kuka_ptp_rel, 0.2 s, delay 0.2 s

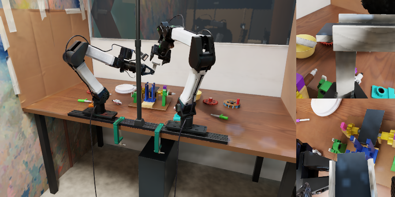R joints 45 68 77 -54 -1 28, 231 -16 318, 48 50 -72, 39 -86 -34, 69. L joints -27 57 31 8 38 6, 243 14 247, 40 -88 -25, -89 -44 10, 12. Camera -982 -405 575, 88 32 -36, 34 -94 0

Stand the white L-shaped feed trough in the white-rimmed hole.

R: PTP_REL {A1 -0.18, A2 0.05, A3 -0.31, A4 0.46, A5 -0.16, A6 -0.22}
R: GRIP(69.5)
L: GRIP(0.0)
